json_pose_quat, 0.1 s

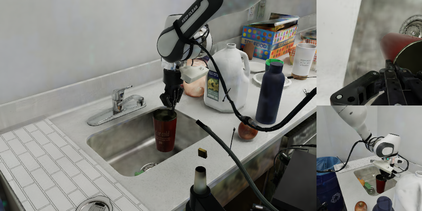R 605 -69 28, -2 11 -99, -1 99 11, 4. Camera 116 714 550, 50 -72 -47, -82 -57 0
{"arm": {"position": [0.605, -0.069, 0.028], "rotation": [0.010, 0.005, -0.998, -0.054], "gripper": 0.004}}

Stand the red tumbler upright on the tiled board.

{"arm": {"position": [0.605, -0.075, 0.132], "rotation": [0.001, 0.002, -0.999, -0.040], "gripper": 0.000}}
